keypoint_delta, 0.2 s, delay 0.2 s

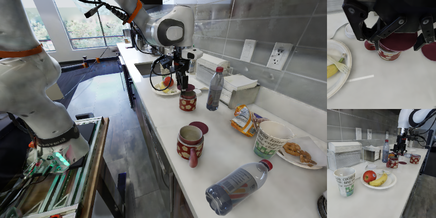R 79 302 613, 0 100 0, 13 0 -99, 85. Camera 412, -2 56 83, 100 4 0

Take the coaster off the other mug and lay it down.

R503500502501499462493500541
